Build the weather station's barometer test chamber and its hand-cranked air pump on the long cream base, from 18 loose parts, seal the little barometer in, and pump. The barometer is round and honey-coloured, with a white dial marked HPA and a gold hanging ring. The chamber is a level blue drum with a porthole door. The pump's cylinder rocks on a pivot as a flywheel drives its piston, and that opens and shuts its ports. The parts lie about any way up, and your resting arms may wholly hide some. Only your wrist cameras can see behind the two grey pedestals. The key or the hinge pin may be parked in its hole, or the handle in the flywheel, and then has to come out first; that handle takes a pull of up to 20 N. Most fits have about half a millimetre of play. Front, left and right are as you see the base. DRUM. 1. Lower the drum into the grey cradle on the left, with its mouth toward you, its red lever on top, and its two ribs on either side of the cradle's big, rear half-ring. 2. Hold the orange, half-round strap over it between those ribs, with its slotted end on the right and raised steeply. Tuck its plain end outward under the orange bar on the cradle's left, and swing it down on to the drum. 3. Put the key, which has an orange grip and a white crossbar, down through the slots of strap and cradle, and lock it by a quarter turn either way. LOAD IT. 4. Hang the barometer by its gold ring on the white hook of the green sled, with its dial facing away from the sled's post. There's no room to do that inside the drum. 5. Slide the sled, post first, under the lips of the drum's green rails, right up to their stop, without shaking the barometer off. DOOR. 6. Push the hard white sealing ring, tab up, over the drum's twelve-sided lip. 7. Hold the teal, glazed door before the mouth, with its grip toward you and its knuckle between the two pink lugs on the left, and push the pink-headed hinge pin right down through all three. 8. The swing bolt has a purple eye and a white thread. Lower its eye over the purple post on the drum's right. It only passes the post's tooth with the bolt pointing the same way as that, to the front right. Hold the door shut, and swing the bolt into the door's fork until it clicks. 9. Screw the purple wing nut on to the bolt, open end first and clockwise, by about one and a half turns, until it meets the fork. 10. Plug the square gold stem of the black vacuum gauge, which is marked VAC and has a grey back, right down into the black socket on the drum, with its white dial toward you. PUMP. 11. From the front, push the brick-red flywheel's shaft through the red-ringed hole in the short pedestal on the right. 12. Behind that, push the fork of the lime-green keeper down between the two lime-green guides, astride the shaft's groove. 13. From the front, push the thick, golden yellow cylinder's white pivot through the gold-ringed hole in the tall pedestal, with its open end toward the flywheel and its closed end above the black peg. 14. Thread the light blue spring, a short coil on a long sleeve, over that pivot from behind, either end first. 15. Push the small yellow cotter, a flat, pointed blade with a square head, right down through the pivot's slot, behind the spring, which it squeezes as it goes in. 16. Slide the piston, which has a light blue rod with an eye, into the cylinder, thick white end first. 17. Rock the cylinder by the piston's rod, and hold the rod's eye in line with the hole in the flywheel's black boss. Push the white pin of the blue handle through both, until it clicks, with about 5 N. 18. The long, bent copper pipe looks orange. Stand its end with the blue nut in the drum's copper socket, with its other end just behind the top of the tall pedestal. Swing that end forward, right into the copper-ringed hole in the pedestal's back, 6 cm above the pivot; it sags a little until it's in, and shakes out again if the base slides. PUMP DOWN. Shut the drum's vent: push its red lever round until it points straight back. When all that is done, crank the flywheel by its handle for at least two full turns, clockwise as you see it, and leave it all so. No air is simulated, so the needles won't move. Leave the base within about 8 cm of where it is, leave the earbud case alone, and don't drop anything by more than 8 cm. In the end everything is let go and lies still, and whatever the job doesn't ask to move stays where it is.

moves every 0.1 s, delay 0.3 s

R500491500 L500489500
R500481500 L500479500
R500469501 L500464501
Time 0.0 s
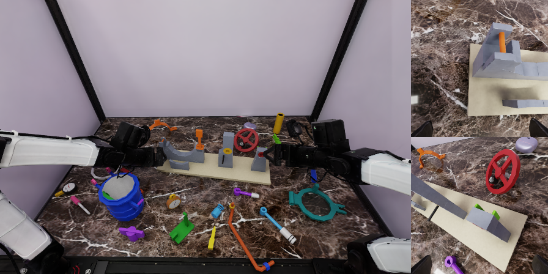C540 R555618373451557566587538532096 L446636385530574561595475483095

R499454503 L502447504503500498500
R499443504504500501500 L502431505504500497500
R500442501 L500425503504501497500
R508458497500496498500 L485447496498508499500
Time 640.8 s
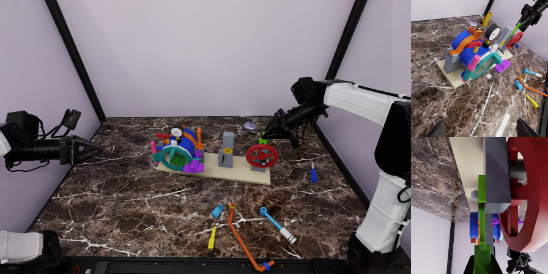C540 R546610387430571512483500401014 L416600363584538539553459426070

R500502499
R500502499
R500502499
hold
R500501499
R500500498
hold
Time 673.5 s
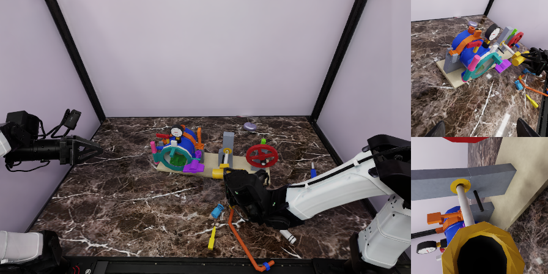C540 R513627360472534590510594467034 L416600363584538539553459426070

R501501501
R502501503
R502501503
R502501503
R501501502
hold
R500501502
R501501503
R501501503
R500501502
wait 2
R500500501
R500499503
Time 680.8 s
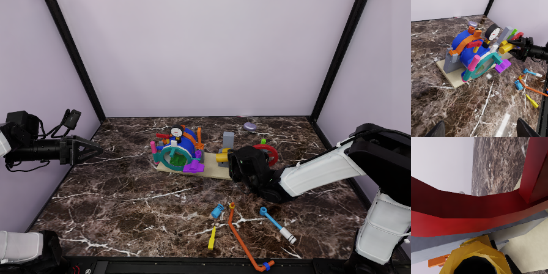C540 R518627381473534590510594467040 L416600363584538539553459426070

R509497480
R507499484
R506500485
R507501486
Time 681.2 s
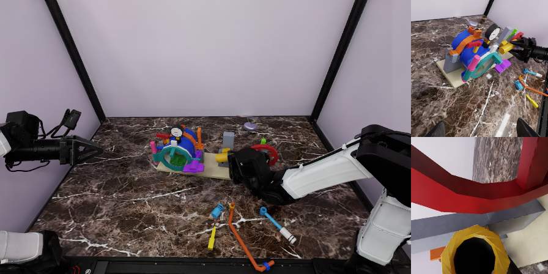C540 R518625377472533590511594468040 L416600363584538539553459426070

R507501484498499500500
R507499484
R507501485
R507503487
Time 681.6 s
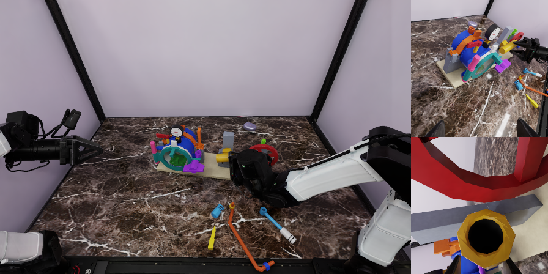C540 R518624375472533590510594468040 L416600363584538539553459426070

R507506489
R507507491
R507507492
R506506492
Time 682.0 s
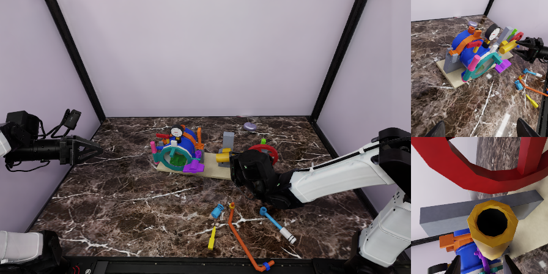C540 R518622373471533590510594469040 L416600363584538539553459426070

R506506492
R505505493
R502502495
R501501498
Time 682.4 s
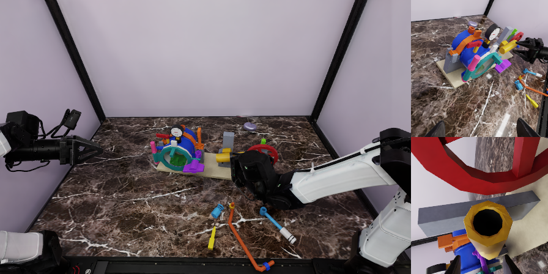C540 R519623372472534590510594468040 L416600363584538539553459426070

hold
hold
hold
R505501493496497496500
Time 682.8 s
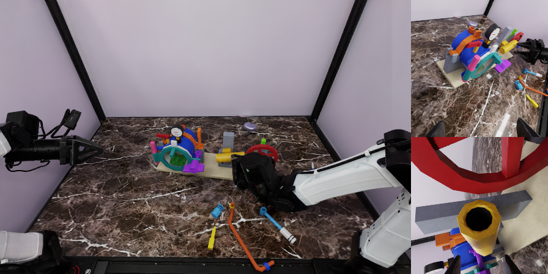C540 R519624371471535589511594467040 L416600363584538539553459426070

R509500486492493492500
R509501478488489488500
R505504474485486485500
R500514474482485482500
R494518476481484480500
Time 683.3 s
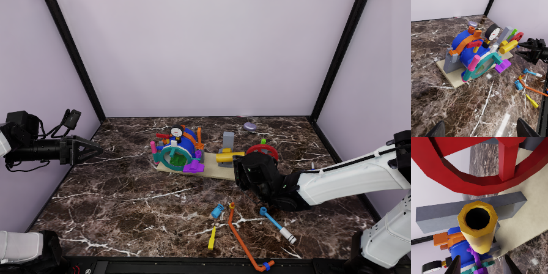C540 R522621367470540586516591463040 L416600363584538539553459426070

R489514477480483481510
R488511477480483483510
R488509477480483483507
R489511476479484483500
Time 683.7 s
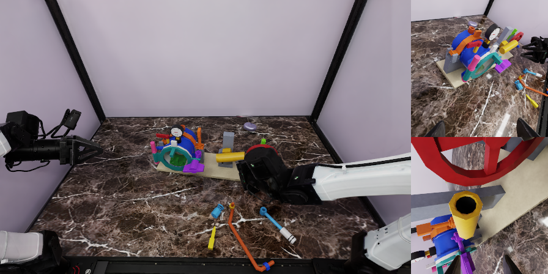C540 R523624362468557576532582452042 L416600363584538539553459426070

R490513474478484482500
R491514472477484482500
R493512470476485483500
R494510470475485484500
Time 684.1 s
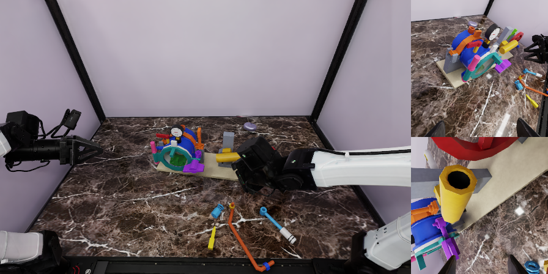C540 R520624357468572561547568444049 L416600363584538539553459426070

R495509469475486484500
R496510468474487485500
R495513469474488485500
R494515469473488485500
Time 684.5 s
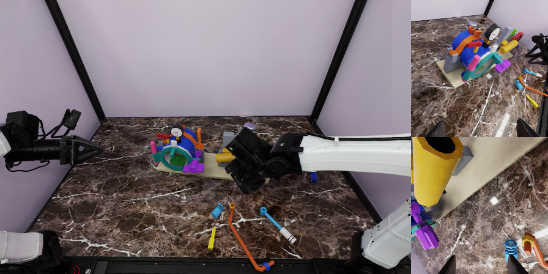C540 R517625351472587542561549438049 L416600363584538539553459426070

R488522473473489486500
R485526477475491488500
R486526480478492490500
R489523484482494492500
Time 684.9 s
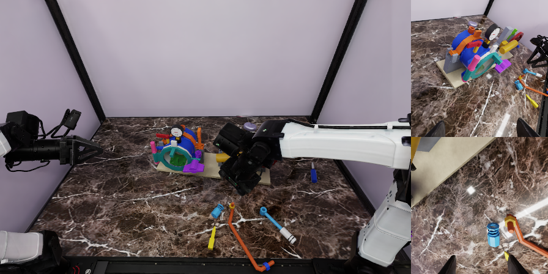C540 R514627345481596520571528435049 L416600363584538539553459426070

R490517487486495495500
R490513490489496497500
R491512491490496497500
R492511492491496498500
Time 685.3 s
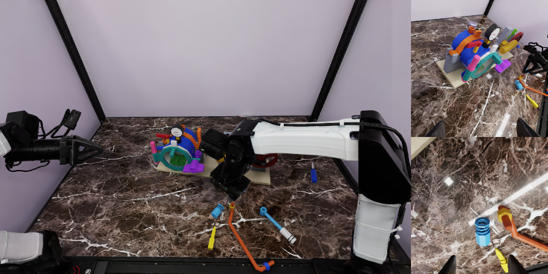C540 R510636342489599503575510435049 L416600363584538539553459426070

R492510493492497498500
R493510493492497498500
R492509494493497498500
R493509494493497498500
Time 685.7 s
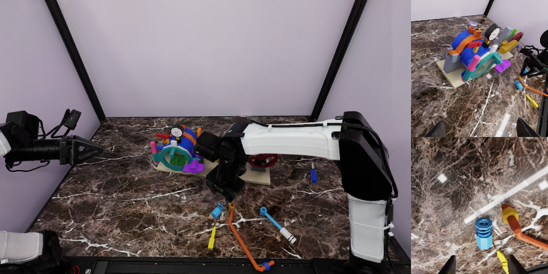C540 R508638342490600499576507435049 L416600363584538539553459426070

R495507494493497498500
R497504493494498499500
R497502494495498499500
R498502494495498499500
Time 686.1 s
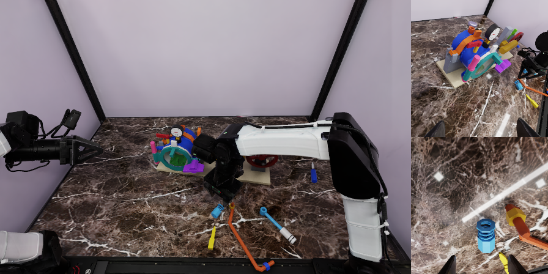C540 R506641342491600496576504436049 L416600363584538539553459426070

R498502494496498499500
R498502495496498499500
R499502495496498499500
R500502496497499499500
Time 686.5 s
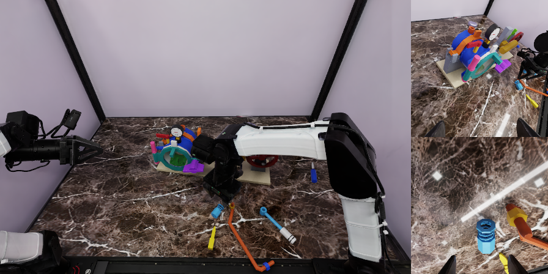C540 R506641341492599494577503436049 L416600363584538539553459426070

R501501497
hold
hold
hold
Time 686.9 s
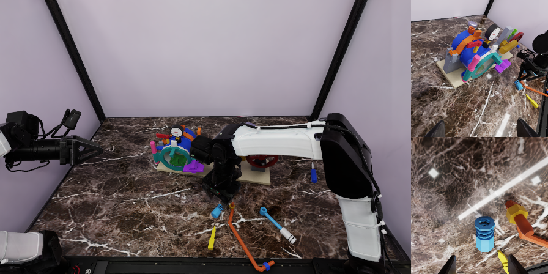C540 R506641340493599491577500437049 L416600363584538539553459426070

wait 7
R497503502501500501500
R495508502501500502500
R495512501
R496515500
R499518498
R502520497
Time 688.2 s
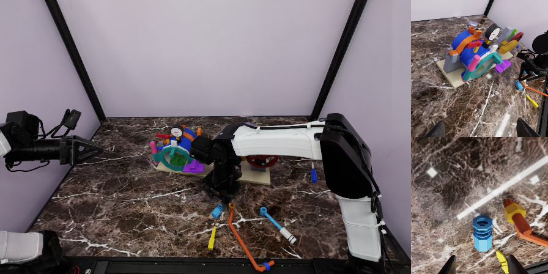C540 R505641340491599492578501437049 L416600363584538539553459426070

R503521497
R503520497
R503520497
R504519496498500498500
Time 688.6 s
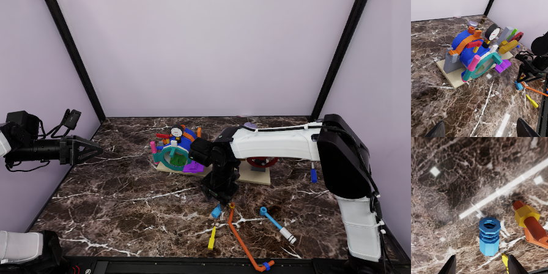C540 R504644340490599492578503437049 L416600363584538539553459426070

R504516496
R505516496498500497500
R505516495498500497500
R506515495
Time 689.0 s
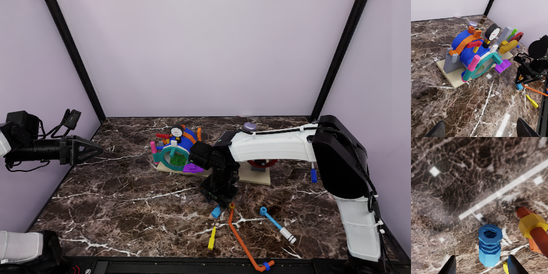C540 R504647340491599492578502437049 L416600363584538539553459426070

R506514495
R506511496
R505510497
R505509497
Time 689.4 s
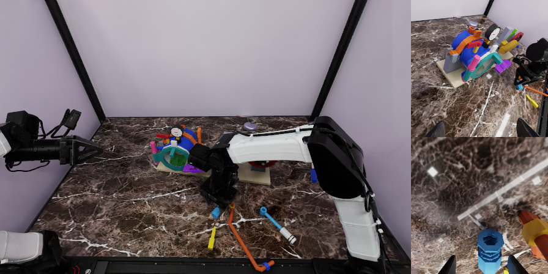C540 R504649340492599491578501438049 L416600363584538539553459426070

R505509497
R505509497
R503506498
R501503499
hold
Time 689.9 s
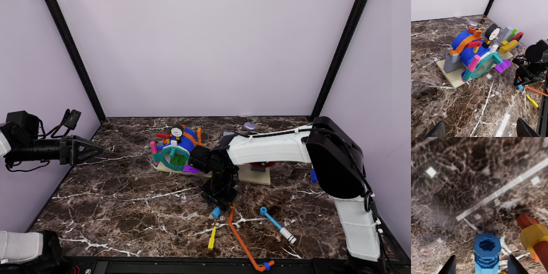C540 R505650339493599491578499438049 L416600363584538539553459426070

hold
R500499500500501500460
R501499500500501500460
R501499500500501500466
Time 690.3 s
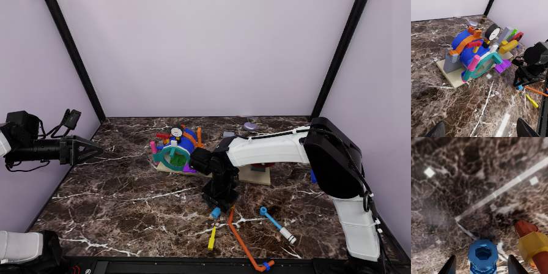C540 R505651339493599490578499438049 L416600363584538539553459426070

R500499500500501500480
R500499500500501500480
R500499500500500500479
hold
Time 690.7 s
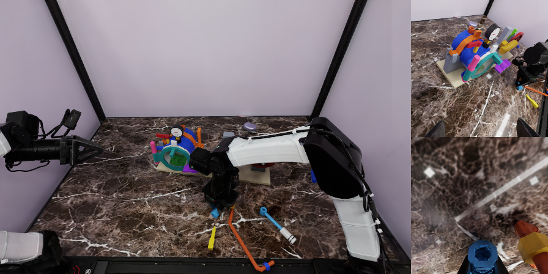C540 R505651339493599490578499438022 L416600363584538539553459426070

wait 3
R500487500
R499474501
R493456504501500502490
R487439509503500505490
R481428512504500508490
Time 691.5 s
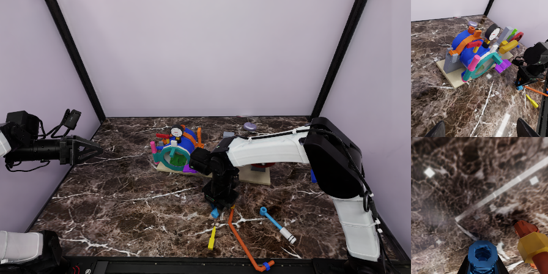C540 R506651339494599490578498437022 L416600363584538539553459426070

R481424512505500509490
R484421512505500510490
R488421513505501510490
R492425516503500512490
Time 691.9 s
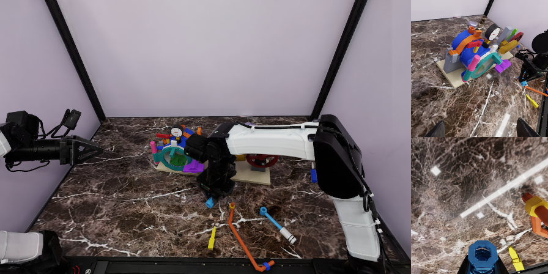C540 R498632343486599495578508438022 L416600363584538539553459426070

R494429519502499514490
R495446527500496517490
R497462537499494519490
R498478543499492519490
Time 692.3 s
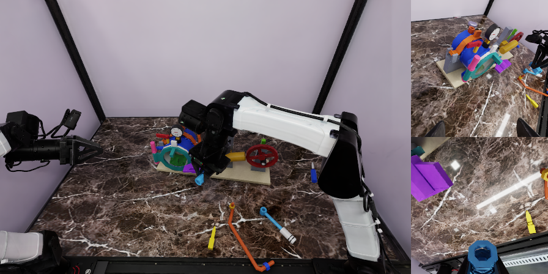C540 R492610347472596500576522438022 L416600363584538539553459426070

R494483546500490521490
R490485536502490519490
R488483537505489522490
R489481540507488524490
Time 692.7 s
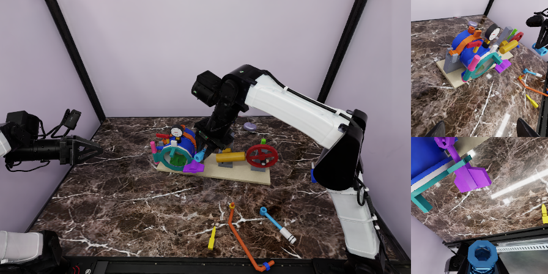C540 R494602360456590497572533438022 L416600363584538539553459426070

R490482537508490522490
R494485542509490522490
R498488546510490522490
R497491540509490520490
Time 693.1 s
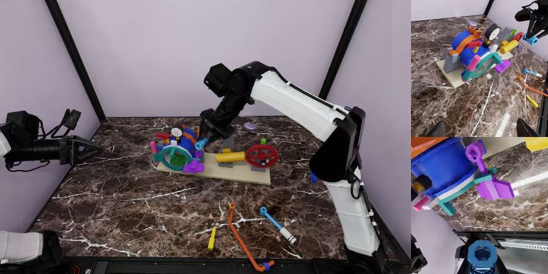C540 R493599369443582495569545443022 L416600363584538539553459426070

R502493543511490521490
R505493543512490521490
R504491537513490520490
R508488541515491521490
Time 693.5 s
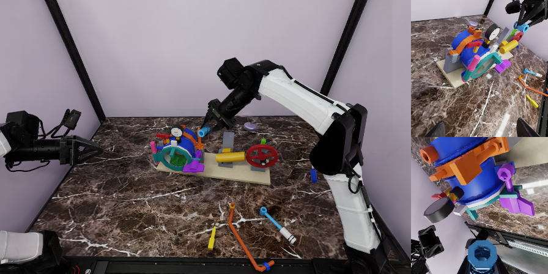C540 R496598382430571496563559449022 L416600363584538539553459426070

R511489542517491522490
R510491536516491520490
R514492538517491520490
R517491539519491520490
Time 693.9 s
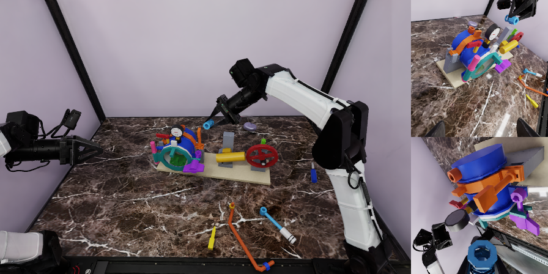C540 R499598391421561498556570456022 L416600363584538539553459426070

R515492534518491518490
R520497534519492518490
R523500533521492518490
R522501529520492517490
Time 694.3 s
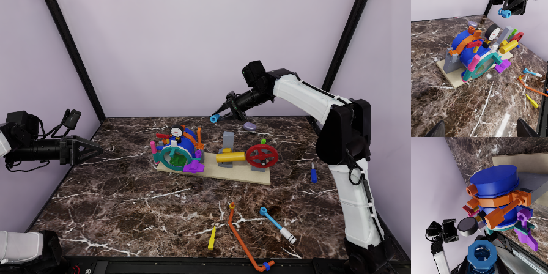C540 R506599403413549501545583467022 L416600363584538539553459426070

R522507528521493516490
R521513526521493515490
R519520523520493514490
R514527518518494511490
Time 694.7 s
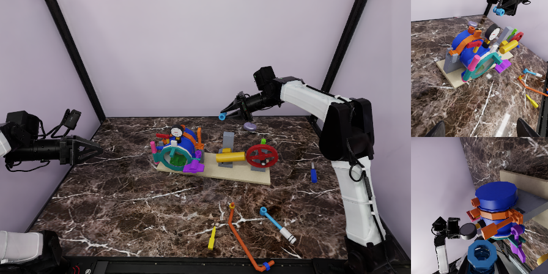C540 R513602410408539503537590476022 L416600363584538539553459426070

R510529513516495509490
R506527508514495508490
R503518506513496507490
R503513506512496506490
